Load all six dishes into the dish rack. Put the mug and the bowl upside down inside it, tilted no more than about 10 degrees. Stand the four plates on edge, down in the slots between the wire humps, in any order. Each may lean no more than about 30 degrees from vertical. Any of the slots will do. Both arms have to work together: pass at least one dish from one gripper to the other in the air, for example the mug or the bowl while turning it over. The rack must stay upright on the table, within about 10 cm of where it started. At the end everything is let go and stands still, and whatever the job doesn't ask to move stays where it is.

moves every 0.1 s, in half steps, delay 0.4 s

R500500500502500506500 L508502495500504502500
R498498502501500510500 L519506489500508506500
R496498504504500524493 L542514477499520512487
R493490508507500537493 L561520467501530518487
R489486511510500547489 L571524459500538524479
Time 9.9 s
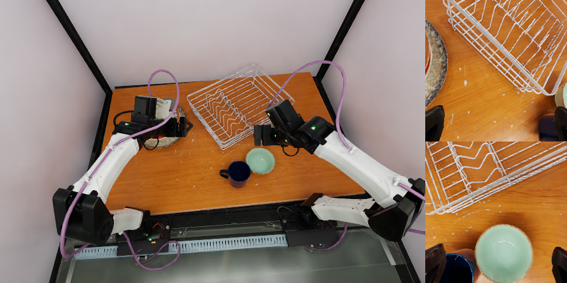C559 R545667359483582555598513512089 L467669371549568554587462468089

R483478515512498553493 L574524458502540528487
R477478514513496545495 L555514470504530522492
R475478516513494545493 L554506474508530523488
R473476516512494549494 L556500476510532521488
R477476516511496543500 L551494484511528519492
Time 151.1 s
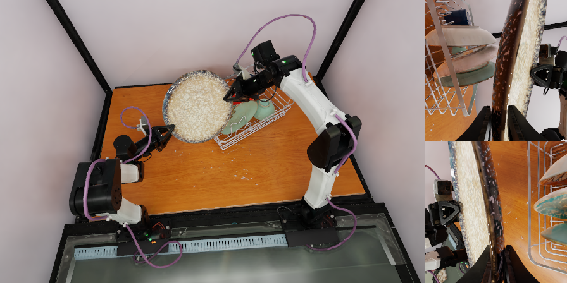C559 R508651387424565508563569536008 L461668370579494561507402481025

R487418487524486522493 L455566462464500497500
R497416484527486518493 L432568452464494497500
R503416486527486516493 L432570450462492495500
R530412474534484503493 L436570451462490493500
R551402464541482493493 L443568453463490491500
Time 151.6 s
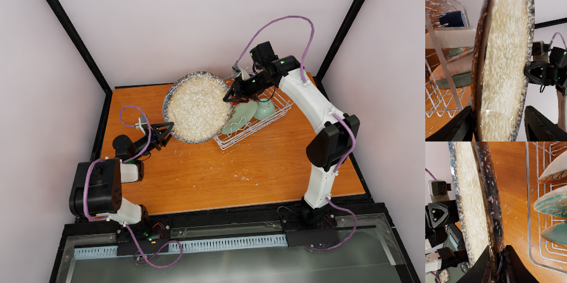C559 R507652386424565507563570534008 L460667369580493560508403479040

R562396449547476486493 L465568459463492489500
R565396435550472482493 L485566467463496487500
R562404423550466480493 L504574474457502483500
R559406414552464478493 L505584482453502480500
R547408411552460480493 L505590484450502478500
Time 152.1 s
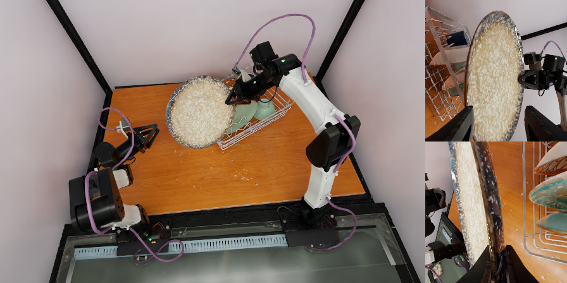C559 R511652383430571505567564539008 L445663365573492567516406471040

R533410410554456482493 L505592486448502478500
R527418416553454486493 L503592486448502478500
R526428424551454486493 L503592486448502478500
R527438436551456486493 L503588488450502478500
R528446444549458484493 L500574494455500480500
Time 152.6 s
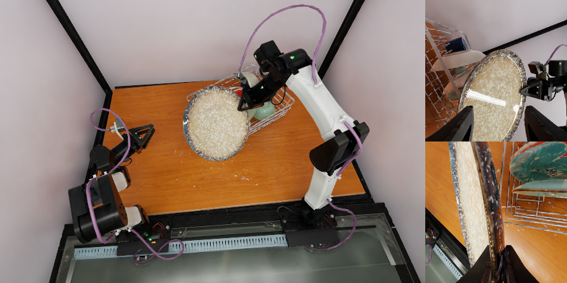C559 R521651374448585506572540557008 L444660363573491568519408467040

R530448454551458486493 L498558500463500483500
R531444460553458486493 L496546504469498486500
R535436469555456490493 L496536506473498488500
R536428475557456492493 L496530504477498488500
R537422483559456495493 L496522504483498491500
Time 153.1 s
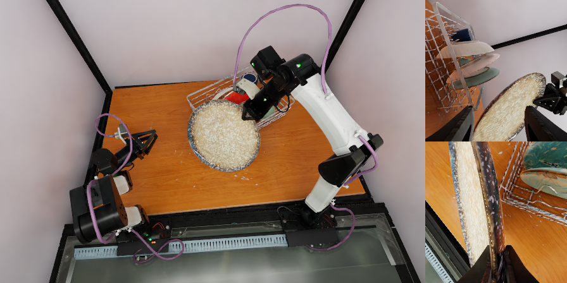C559 R523647362459591511559516579008 L445666361573495568516404476040

R539418489559456495493 L498514504489500493500
R541414495560456497493 L498510502490500495500
R544410501560456497493 L500504502494500498500
R546402508562456497493
R549396516564456499493 L500494500
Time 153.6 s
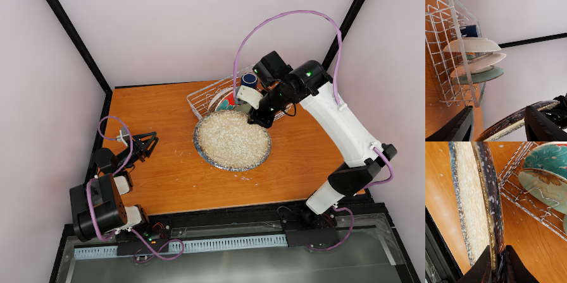C559 R527643357464591521538494592008 L445670361573498568512402485040

R552390526566458499493 L500490500
R552386532568458499493 L500488500
R546386532568456499493 L500490500
R540390531568454497493 L500492500
R532398531565454495493 L500496502
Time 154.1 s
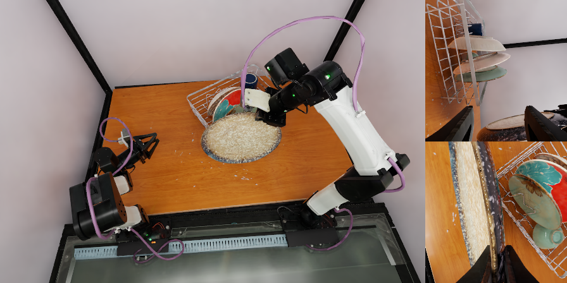C559 R532637357464588529511473596008 L445673361573500569509401491040

R526406530560456497493 L500496502
R516412527556460498493 L500496502
R510422527550466500493 L500496502
R506428527548470500493 L500496502
R504428530546474502493
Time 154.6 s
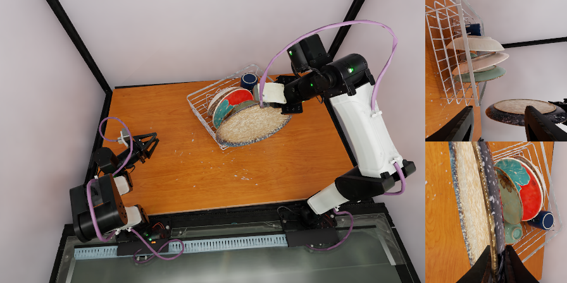C559 R540629364462583540488452587008 L445672361573500569510401489040

R503428532546478504493
R501426534544482505493
R501426534544482505493
R501424534546482506493
R500426530544486507493
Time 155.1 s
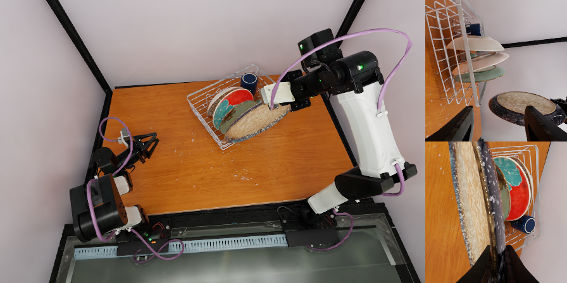C559 R543626366460581542471445578008 L445672361573500569510401489040

R500426526539490509493
R498428522537492511493
R498428522535494513493
R498430520535496513493
R498430520535496513493
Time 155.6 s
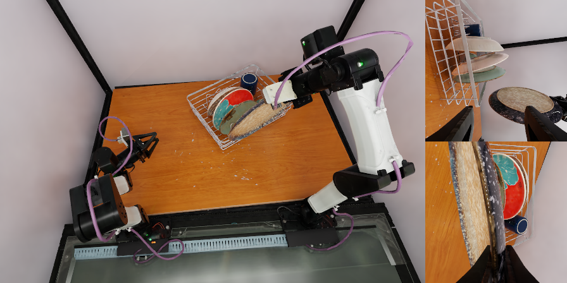C559 R544626368459580543464442573008 L445671361573500569510401489040

R499432518533496511493
R499438514531498510493
R497448510525498508493
R498466506517498507493
R498482506510500505493
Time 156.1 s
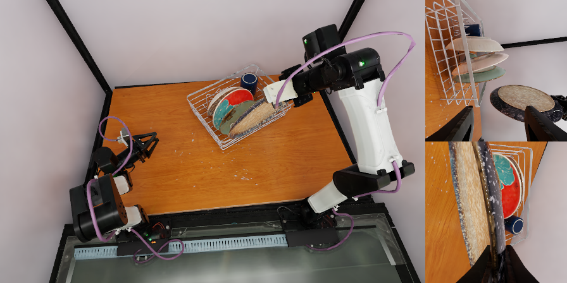C559 R544624370458579545463439570008 L445671361573500569510401489040

R497494508
R497502508
R499504508
R500506506
R500506504
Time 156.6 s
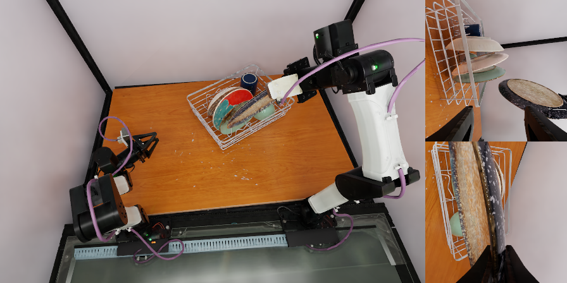C559 R544617370453571553465430562008 L445671361573499569510401489040

R500508504
R500508504
R500508504
R502508504
R502508504
